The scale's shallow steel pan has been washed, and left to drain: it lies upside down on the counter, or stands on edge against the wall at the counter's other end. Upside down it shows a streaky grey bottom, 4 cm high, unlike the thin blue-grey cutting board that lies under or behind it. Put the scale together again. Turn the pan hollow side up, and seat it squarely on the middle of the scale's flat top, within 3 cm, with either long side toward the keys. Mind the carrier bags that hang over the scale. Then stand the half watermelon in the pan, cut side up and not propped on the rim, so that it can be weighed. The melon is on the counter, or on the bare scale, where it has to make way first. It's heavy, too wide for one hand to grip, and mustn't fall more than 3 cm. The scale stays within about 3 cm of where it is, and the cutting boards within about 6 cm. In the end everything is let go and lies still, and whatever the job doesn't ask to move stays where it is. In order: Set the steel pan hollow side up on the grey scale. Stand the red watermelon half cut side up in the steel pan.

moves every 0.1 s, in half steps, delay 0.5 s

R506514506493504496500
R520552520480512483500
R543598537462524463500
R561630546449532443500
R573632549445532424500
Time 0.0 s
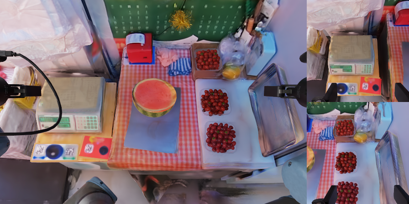C564 R593637323501587549600500498087 L409638322500589546600500500087

R571614553449522413500
R559586560459510409500
R539560565468498417500
R521540563477492433500
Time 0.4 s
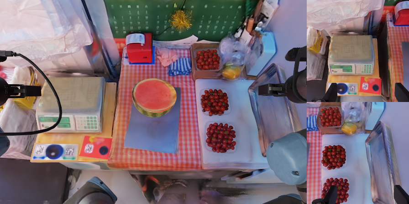C564 R598649327519592534598484489087 L409638322500589546600500500087

R508522546485492457500
R502508523494496480500
R498500506
hold
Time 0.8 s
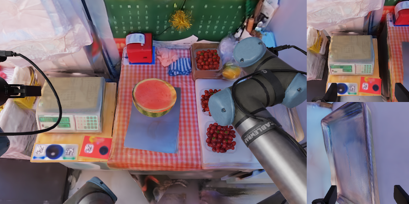C564 R611669337568573502573432490087 L409638322500589546600500500087

hold
hold
hold
R510506499502498501483
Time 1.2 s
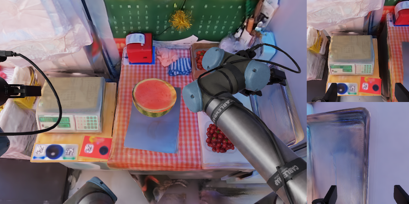C564 R612673344585553499553415500087 L409638322500589546600500500087

R518512498504498500483
R527516496504498500466
R527514496504500500481
R529514495503500499465
R529516495503500499480
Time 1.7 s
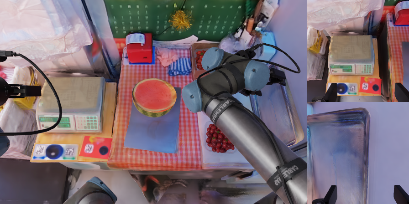C564 R612673344585553500553415500087 L409638322500589546600500500087

R521510497503498499483
R520512499503498499490
R523512498503500499492
R518512498500500500493
